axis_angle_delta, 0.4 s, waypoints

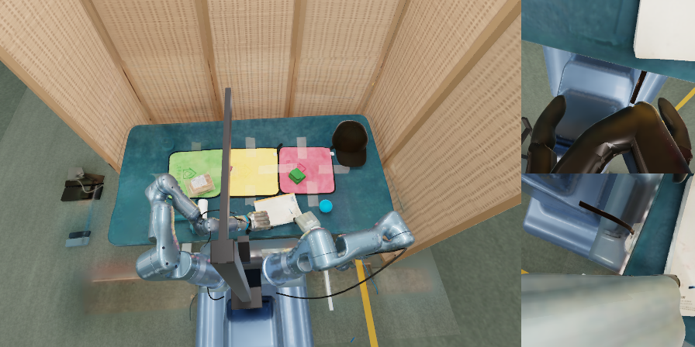R 183 -246 73, -26 17 -95, 91 38 -18, 96, tips -18 78 133, -24 158 136, -35 86 99, -47 84 79, -64 80 72. L 202 -48 73, -38 9 -92, 18 -97 -17, 88, tips 35 79 127, 49 154 130, 46 83 83, 57 81 65, 70 83 52. Camera -168 -48 1265, 48 -2 -87, -5 -100 0

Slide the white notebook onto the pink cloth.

right position: 0.5 0.1 -3.5
left position: 0.6 0.1 -3.6; rotation: 0.03 0.11 0.99 0.1; gripper: 9.5; thumb: 0.0 0.1 0.0; index: 0.0 -0.1 0.0
